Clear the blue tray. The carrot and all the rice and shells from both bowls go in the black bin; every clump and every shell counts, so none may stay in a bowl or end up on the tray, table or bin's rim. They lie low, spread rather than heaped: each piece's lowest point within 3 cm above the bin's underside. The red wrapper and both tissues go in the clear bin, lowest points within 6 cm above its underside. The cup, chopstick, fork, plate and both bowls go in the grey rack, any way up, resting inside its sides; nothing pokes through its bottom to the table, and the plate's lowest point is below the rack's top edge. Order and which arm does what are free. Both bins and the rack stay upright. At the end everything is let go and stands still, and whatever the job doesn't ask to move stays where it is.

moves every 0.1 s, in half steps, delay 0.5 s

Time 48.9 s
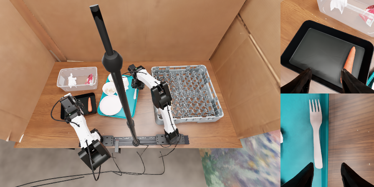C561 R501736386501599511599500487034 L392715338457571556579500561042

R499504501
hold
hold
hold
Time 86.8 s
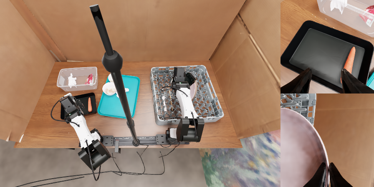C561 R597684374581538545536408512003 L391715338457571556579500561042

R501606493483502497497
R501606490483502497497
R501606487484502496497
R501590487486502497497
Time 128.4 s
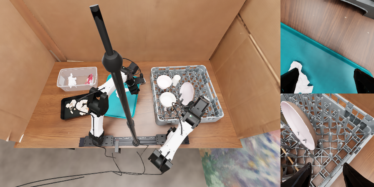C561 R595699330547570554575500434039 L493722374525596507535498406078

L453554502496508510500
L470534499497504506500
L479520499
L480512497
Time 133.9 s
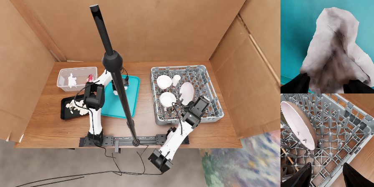C561 R595699330547570554575500434039 L460739386502600508520507402043

L503504500
L501506499
L501506499
L501506499
L487496501500486497490
L473488507500472494490
L442466519503450492490
L419446530506436489490
L395444540506420489490
L380450544504410490490
L374450547506404489490
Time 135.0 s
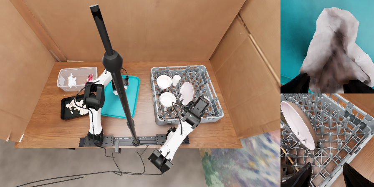C561 R595699330547570554575500434039 L459739386503600507522507403043

L370458548506402489490
L369478547503402489490
L369490547503400489490
L364504546504400493490
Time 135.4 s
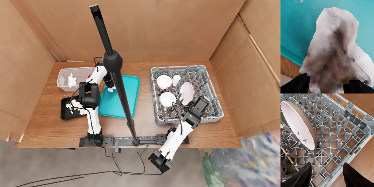C561 R595699330547570554575500434039 L444732391504600509553505415043

L361514543503398494490
L366522538504402496490
L370528534507406499490
L388538533510418499490
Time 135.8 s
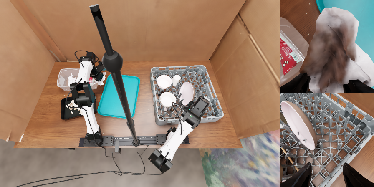C561 R595699330547570554575500434039 L417722400503599516590505458043

L401544531513428501490
L432578520503448500490
L458608503489464497490
L479606493487480499490
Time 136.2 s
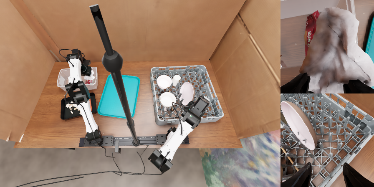C561 R595699330547570554575500434039 L397722407498598521600502500043

L486590494493490501490
L490584487494496503490
L491584483492498503490
L491564480492498503490
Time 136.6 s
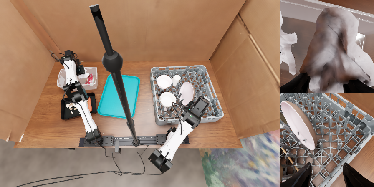C561 R595699330547570554575500434039 L382730412492596526594498534043

L493550484492500503490
L491520489494500506490
L491494492497502506490
L491494492497502506528
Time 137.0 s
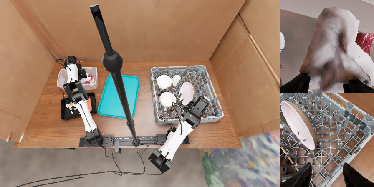C561 R595699330547570554575500434039 L381744413493597524593498536043

L492496494497500506528
L492496494499500507523
L490494496499500507500
L492496497499500507500
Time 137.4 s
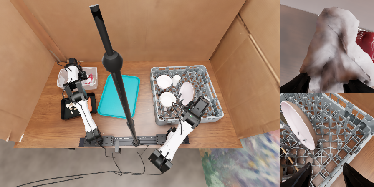C561 R595699330547570554575500434039 L381748412493597524593497536043

L490496496499500507500
L493496496
L494496497
L497496497
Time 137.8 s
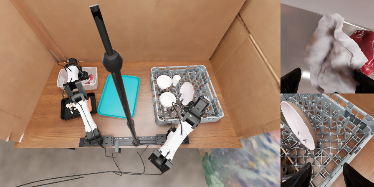C561 R595699330547570554575500434039 L381748412493597523593498536070

L500496497
L501494499
L501492501
L501490501
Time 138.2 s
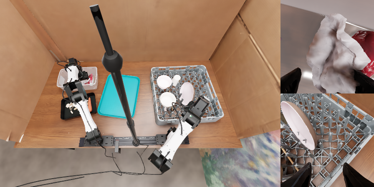C561 R595699330547570554575500434039 L380748412492597523593500536070

L500490503
L501490501
L501494501
hold
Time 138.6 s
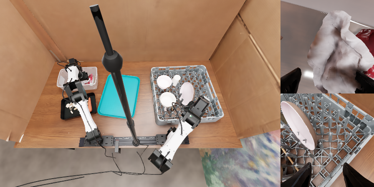C561 R595699330547570554575500434039 L380749411491597522593501536070

hold
hold
hold
L501468501503500500500
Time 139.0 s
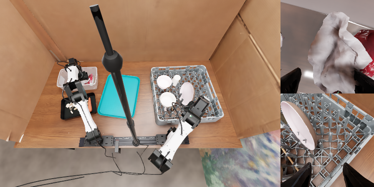C561 R595699330547570554575500434039 L379747411490597523593501536070

L500434503
L500412503
L496400513508500503500
L499382510516500504500
L499362510523500508500
L504372493517500506505
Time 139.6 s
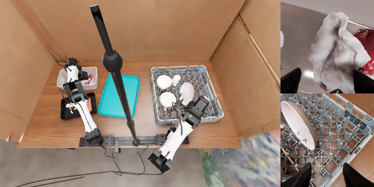C561 R595699330547570554575500434039 L380746410491597521593501536070

L510384479511500503505
L518426465506500500509
L521464456500500497507
L527488442496500496510
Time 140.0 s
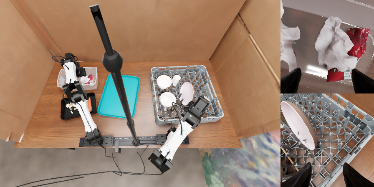C561 R595699330547570554575500434039 L380731410490597523593501536070

L528498438496500496507
L523516452492500494506
L514528469490500493500
L506530489493500496500
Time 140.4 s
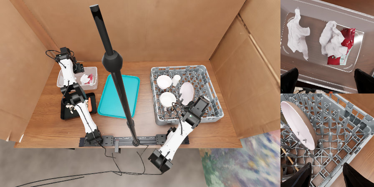C561 R595699330547570554575500434039 L382714405487595528593502536079

L503528494493500496500
L500514500
L501510501
L500510500
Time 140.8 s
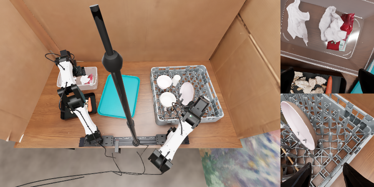C561 R595699330547570554575500434039 L386712395489596525593502536089

L501510501
L501510501
L499510501
L497510503
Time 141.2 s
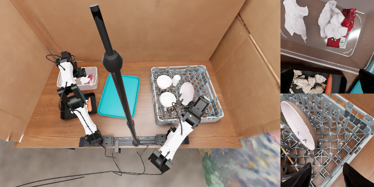C561 R595699330547570554575500434039 L387714395489597524593501536089

L497508503
L497508503
L497510503
L499510501
L499506501
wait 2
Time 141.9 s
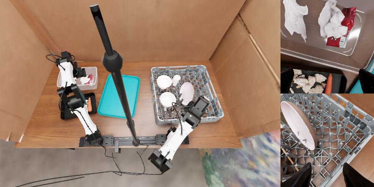C561 R595699330547570554575500434039 L387714394490597523593501536089

hold
hold
hold
hold
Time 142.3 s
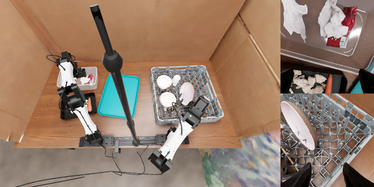C561 R595699330547570554575500434039 L386716395490597522593501536089

hold
hold
hold
hold
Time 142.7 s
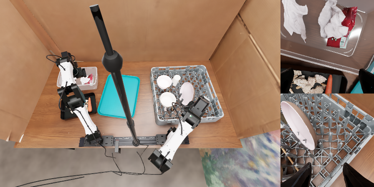C561 R595699330547570554575500434039 L386716395490597522593501536089

hold
hold
hold
hold
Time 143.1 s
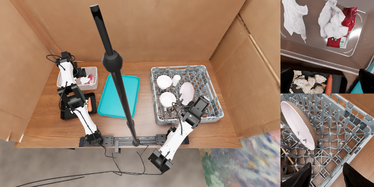C561 R595699330547570554575500434039 L386716395490597522593501536089

hold
hold
hold
hold
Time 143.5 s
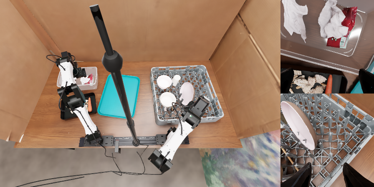C561 R595699330547570554575500434039 L386716395490597522593501536089

done
